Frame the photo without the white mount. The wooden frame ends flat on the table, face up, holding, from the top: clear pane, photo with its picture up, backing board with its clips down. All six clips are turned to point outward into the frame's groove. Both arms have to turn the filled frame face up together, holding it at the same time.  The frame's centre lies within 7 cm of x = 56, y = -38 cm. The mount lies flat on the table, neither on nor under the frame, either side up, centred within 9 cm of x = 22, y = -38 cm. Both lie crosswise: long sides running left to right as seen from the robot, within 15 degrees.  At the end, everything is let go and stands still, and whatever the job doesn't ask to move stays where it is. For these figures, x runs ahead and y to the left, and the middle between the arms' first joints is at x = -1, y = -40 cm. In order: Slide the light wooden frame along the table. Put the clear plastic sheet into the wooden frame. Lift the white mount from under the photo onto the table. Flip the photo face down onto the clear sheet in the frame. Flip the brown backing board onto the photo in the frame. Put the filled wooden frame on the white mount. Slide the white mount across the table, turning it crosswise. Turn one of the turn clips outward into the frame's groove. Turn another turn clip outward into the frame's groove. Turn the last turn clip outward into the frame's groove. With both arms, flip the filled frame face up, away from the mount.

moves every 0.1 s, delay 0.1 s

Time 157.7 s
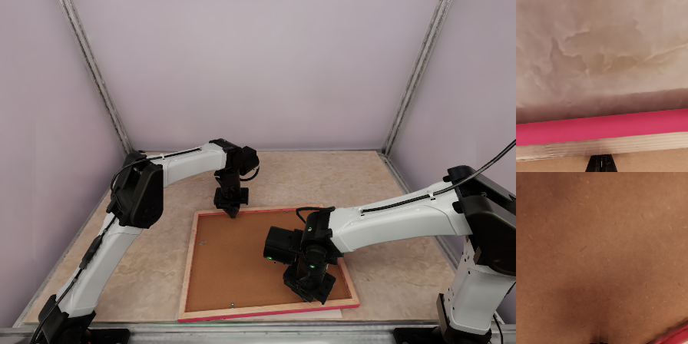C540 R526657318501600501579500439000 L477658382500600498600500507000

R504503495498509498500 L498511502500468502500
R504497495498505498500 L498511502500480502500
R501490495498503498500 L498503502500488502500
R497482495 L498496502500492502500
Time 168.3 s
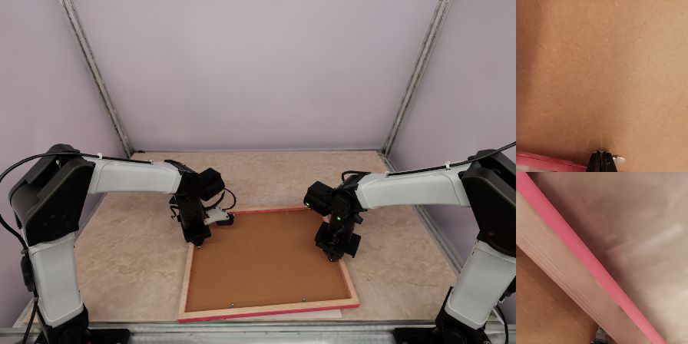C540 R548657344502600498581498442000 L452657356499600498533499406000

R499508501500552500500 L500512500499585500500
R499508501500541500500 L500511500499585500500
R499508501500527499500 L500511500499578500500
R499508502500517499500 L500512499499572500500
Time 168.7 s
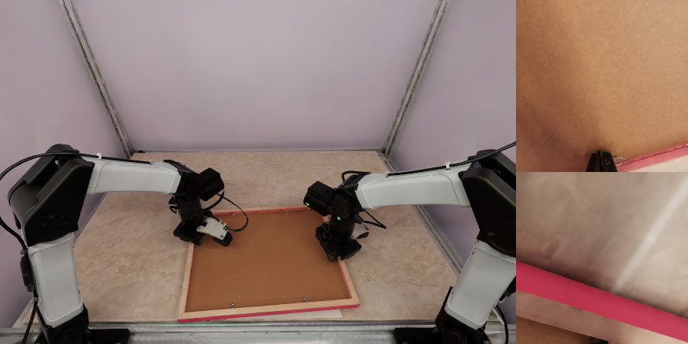C540 R548657344501600498545497411000 L452657356498600499459498409000

R499503502500509499500 L500512499499557500500
R499497502500505499500 L500511499499546500500
R500489502500503499500 L500511499499530500500
R502482501 L500511499499519500500
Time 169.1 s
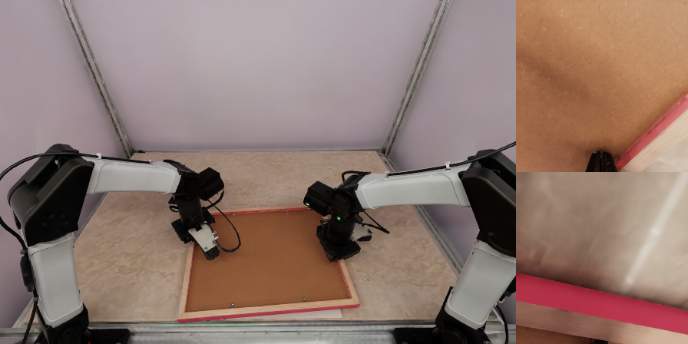C540 R548657344501600498536497407000 L452657357498600499417498444000

R499475502 L500505498499511500500
R497469501 L500499498499507500500
R497472501 L500492499499505500500
R499477500 L501484499499504500500
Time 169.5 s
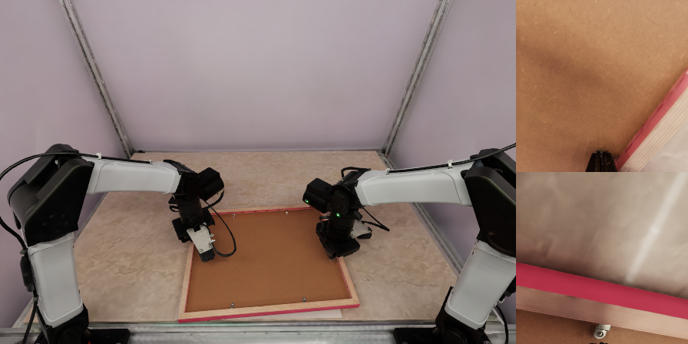C540 R547654345501600497535497406000 L452657357498600499414498449000

R501483497 L501478500499503500500
R500483498 L501471500499503500500
R499483500 L503473502500503499500
R499483500 L503478502501503498500
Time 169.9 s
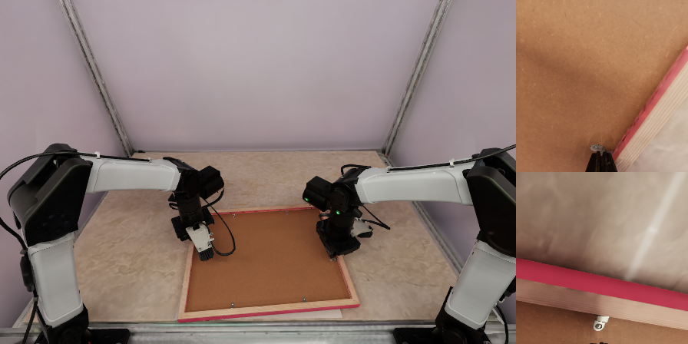C540 R548653344503600496534495406000 L452654357497600498413496450000

R498485501 L502483501501503498500
R499489500 L503484502501502498500
R501495500 L504484502502502497500
L504484503502502497500
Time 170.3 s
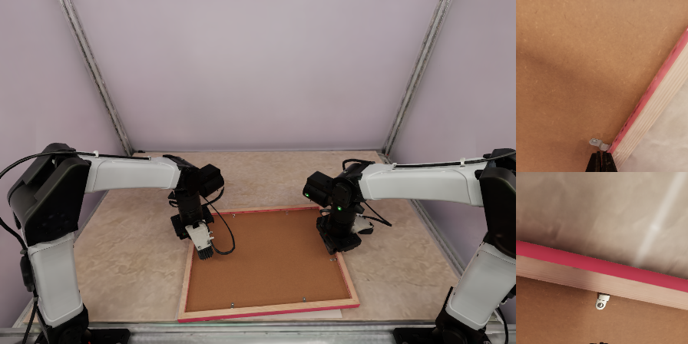C540 R547649344501600498534497406000 L452654356496600497413495450000

R502502501 L505485503502502497500
R501502502 L504487503502502497500
R500502502 L503492502
R500502502 L501498499
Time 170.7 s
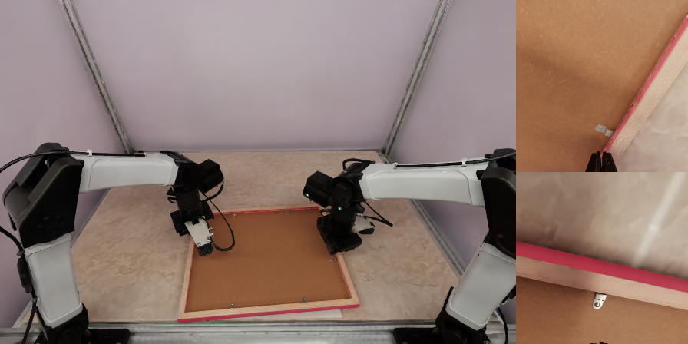C540 R547649344502600497534497406000 L453650357498600499412498452000

R500502501
L501502499
L501502499
L501502499
L501502499
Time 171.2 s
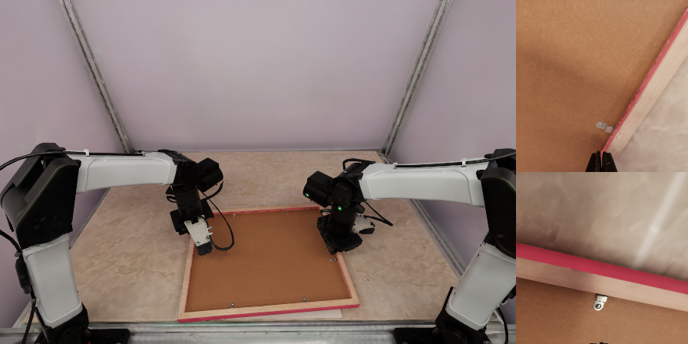C540 R547649344502600498534497406000 L453649357498600499412498452000

hold
hold
hold
hold
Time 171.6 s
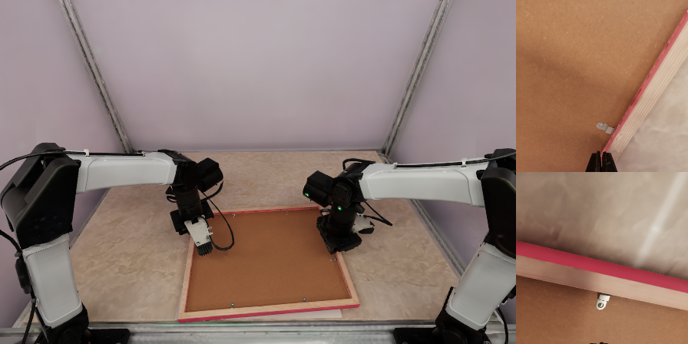C540 R547649345501600498534498406000 L453649357499600499412498452000

hold
R501501499
R501501499
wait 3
R500500498500493501514 L505497500499497494514
R498499497500485502506 L509493500498495487507
R496497493501473505507 L511483504498491477510
R494496490502464507500 L509473507499488469500
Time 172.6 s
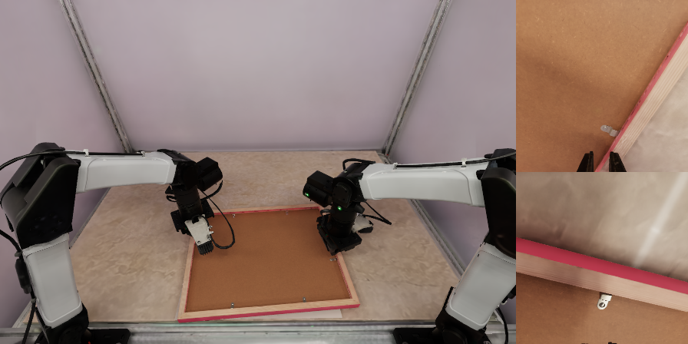C540 R547649345501600499542498409004 L454649357506600497414504450007

R492494485504455509509 L503463514502486461516
R489490483505448511508 L500459521504486455513
R487490482507445512511 L495462528506488453520
R487491481507444512507 L492466533508491452512
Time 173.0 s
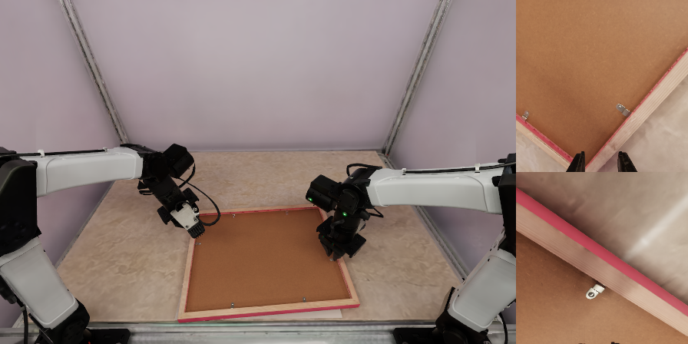C540 R546648340495600500575504434014 L450639363541591503431533435027

R488493481508444512511 L490472535512495453520
R488493481509444512507 L488474535515498454513
R487493482510444512511 L487476535519500456518
R486493481511444512507 L485475537522502458510
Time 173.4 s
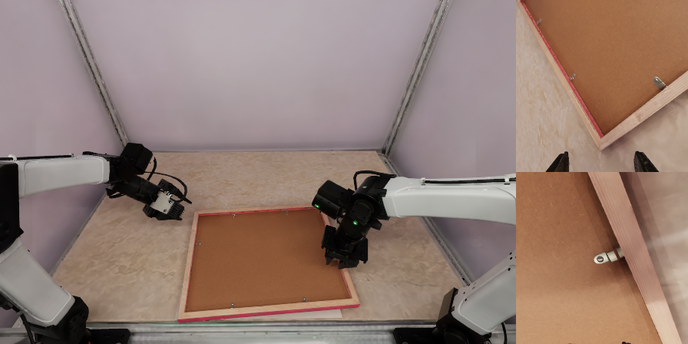C540 R545647333487599501597513478027 L441636373572567517460561431050

R485493481512444513512 L485482537524504461510
R485494481513444513508 L484491537524506464500
R485494482515445513511 L487499532522507470500
R484494482516445513507 L491500527521507475500
